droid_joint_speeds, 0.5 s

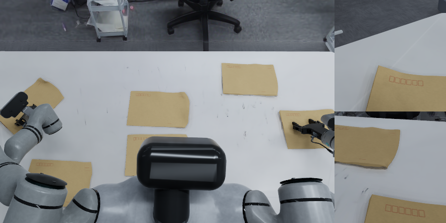R joints 2 83 -78 -41 -79 -53 99, 366 -523 18, 69 14 -71, 20 -98 0, 64. L joints -23 -82 133 64 -9 -59 -109, 391 580 17, 38 65 -66, 86 -50 0, 64. Camera -49 7 944, 45 1 -89, 1 -100 0

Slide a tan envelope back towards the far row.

[-0.31, 0.13, -0.08, -0.59, -0.14, 0.18, 0.28, 0.00, 0.01, 0.01, -0.03, 0.35, -0.11, -0.29, 0.02, 0.00]
